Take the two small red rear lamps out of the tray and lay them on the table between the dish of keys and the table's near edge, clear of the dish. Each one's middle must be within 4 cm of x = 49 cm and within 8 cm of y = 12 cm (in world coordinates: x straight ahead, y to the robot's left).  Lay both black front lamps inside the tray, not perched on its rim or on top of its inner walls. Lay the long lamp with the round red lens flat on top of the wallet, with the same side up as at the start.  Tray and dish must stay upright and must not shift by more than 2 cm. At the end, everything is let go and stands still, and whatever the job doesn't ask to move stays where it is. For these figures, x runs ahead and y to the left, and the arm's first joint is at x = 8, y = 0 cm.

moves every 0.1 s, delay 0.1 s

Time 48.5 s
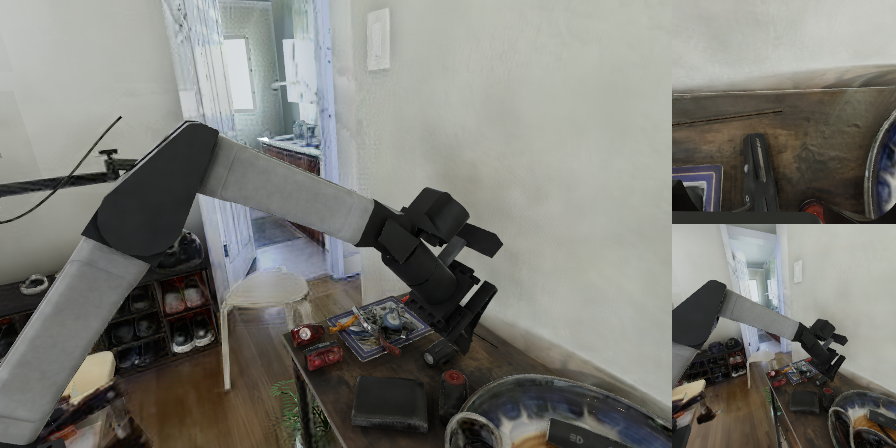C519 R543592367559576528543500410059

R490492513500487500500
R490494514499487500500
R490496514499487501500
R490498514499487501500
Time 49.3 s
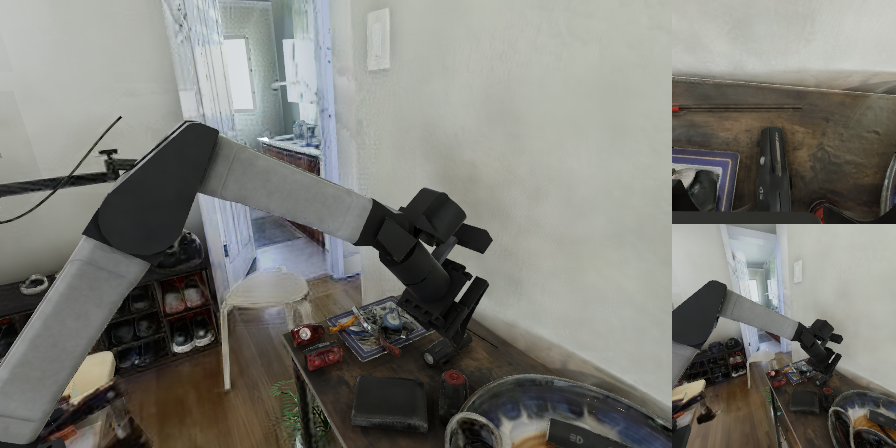C519 R541593370555576534554499416059

R496496509500494500500
R496496509501494500500
R497496508501495500500
R498496506501496500500
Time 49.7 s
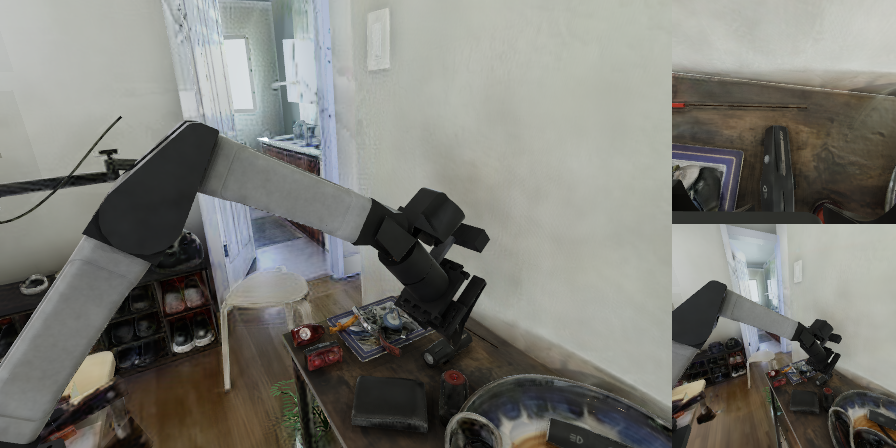C519 R540593371554577535556499417059

R500496502
R502496501
R502497500
R502498499
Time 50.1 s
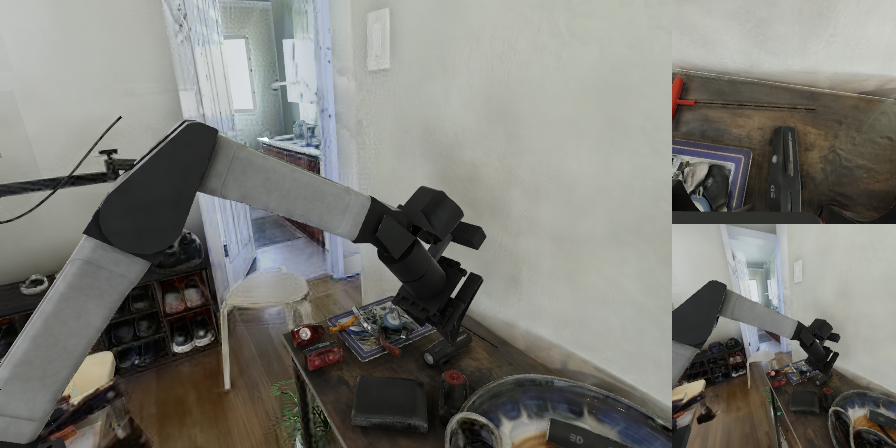C519 R540592372552577538559500419059

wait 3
R505510504
R508518509501499499500
R508520509
R508526510
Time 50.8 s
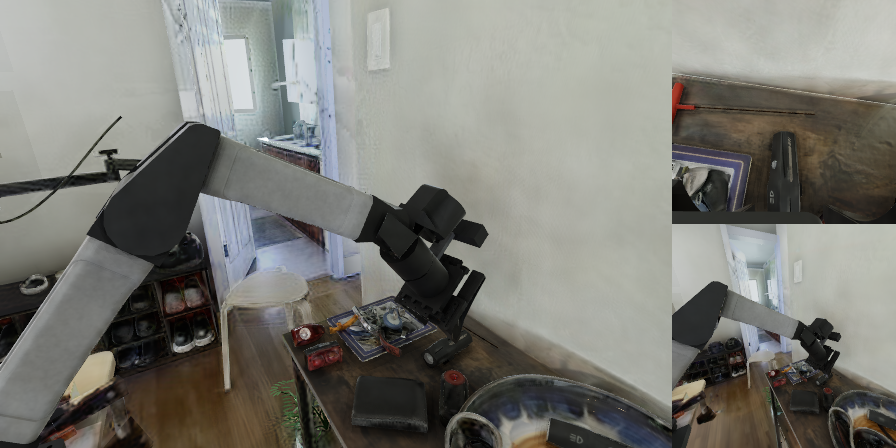C519 R541593373553576538559500419059

R509525511
R511520512
R510512511502499497500
R510509510502499497500
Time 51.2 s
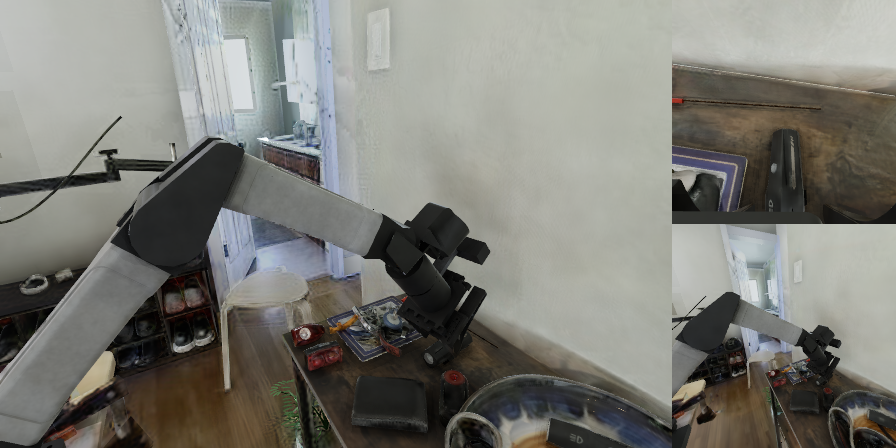C519 R542600374550578537559500420059

R511508510502499496500
R511510510502499497500
R509513509
R508515509
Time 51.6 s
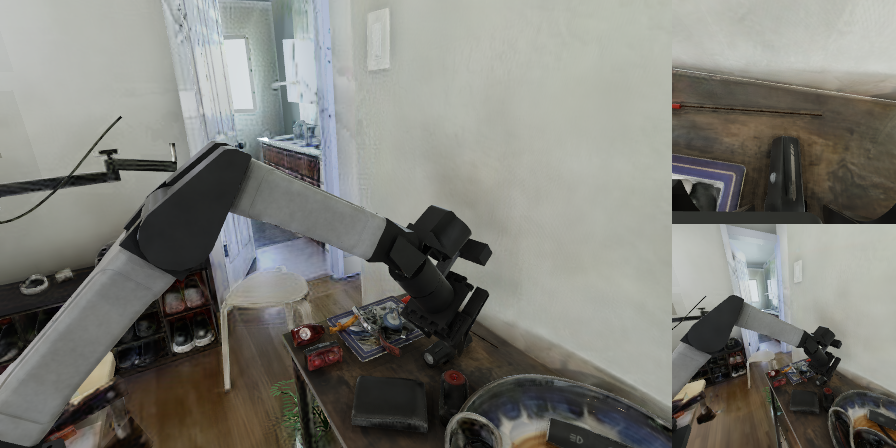C519 R543601375551577538560500420059

R508515509
R507511508
R505508508
R505505507
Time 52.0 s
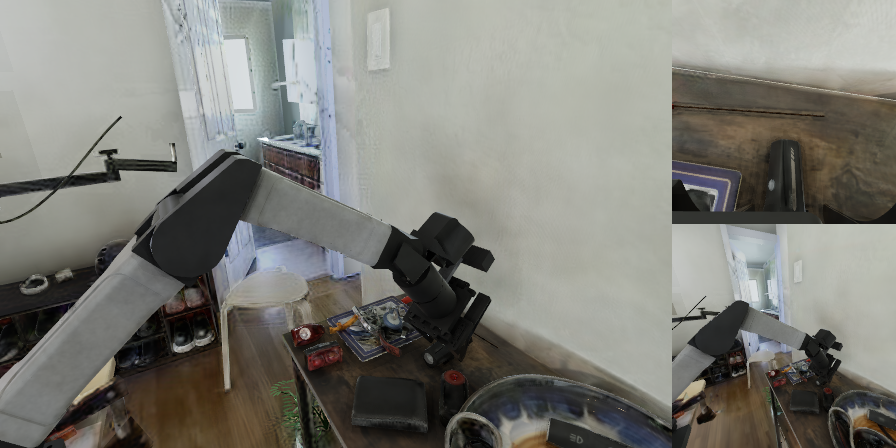C519 R544604376551577538560500420059

R505505507501500497500
R505505506501500497500
R504505506
R503506504
R502506502
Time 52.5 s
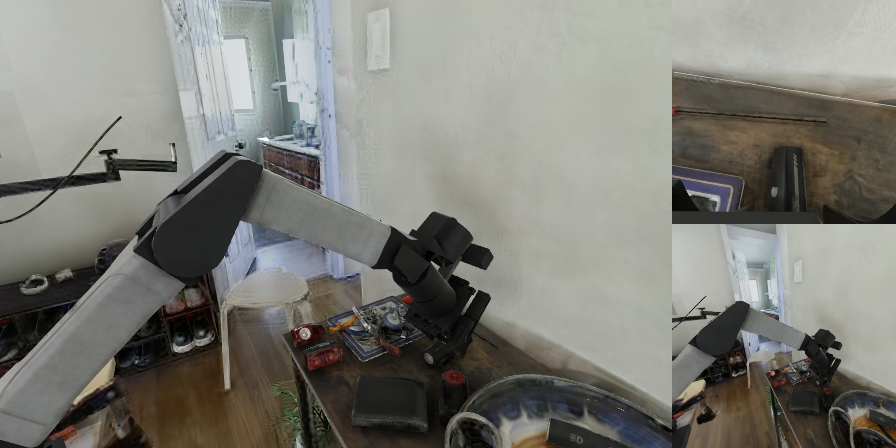C519 R545603378552576539560500420059

R501505499
R500503498
R500501498
R500500498
